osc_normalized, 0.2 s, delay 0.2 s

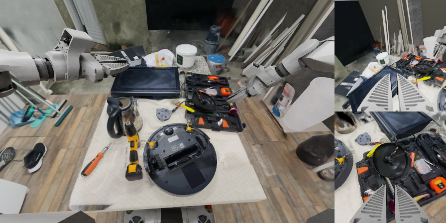R 574 -329 141, 23 44 -87, 88 -48 -1, 20. L 526 181 378, 75 -55 -37, -66 -70 -28, 15. Base. Head 0 49. Camera 47 25 650, 66 -1 -76, -1 -100 1

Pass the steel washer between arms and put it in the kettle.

[-0.004, -0.067, -0.026, -0.007, 0.004, -0.028, 0.63, -0.017, -0.296, -0.168, -0.247, 0.041, 0.080, 0.75, 0.000, 0.000, 0.000, 0.000, 0.000]
